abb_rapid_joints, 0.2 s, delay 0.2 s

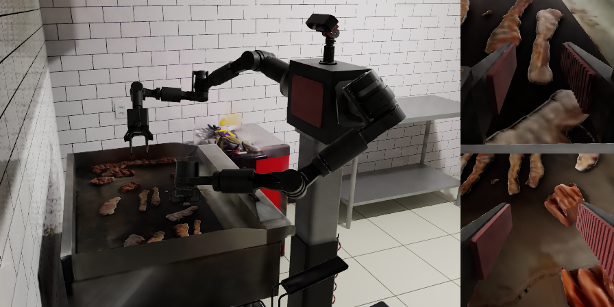R joints -75 43 109 -58 103 95 -86, 609 -378 123, 14 76 -64, 98 -18 0, 58. L joints 30 88 -69 -36 -95 70 86, 493 -35 37, -21 -86 -47, -97 24 0, 41. Camera 845 1408 756, -32 -88 -34, -94 35 0
T_ROB_R: MoveAbsJ [-75.1,42.6,109.5,-57.8,102.7,94.6,-85.6], vmax, fine, tool0;
T_ROB_R: g_MoveTo 58.2;
T_ROB_L: MoveAbsJ [30.1,88.2,-68.7,-35.6,-95.2,69.5,85.7], vmax, fine, tool0;
T_ROB_L: g_MoveTo 40.7;

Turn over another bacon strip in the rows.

T_ROB_R: g_MoveTo 59.9;
T_ROB_L: MoveAbsJ [30.0,89.9,-68.6,-33.7,-94.9,67.8,86.9], vmax, fine, tool0;
T_ROB_L: g_MoveTo 39.9;
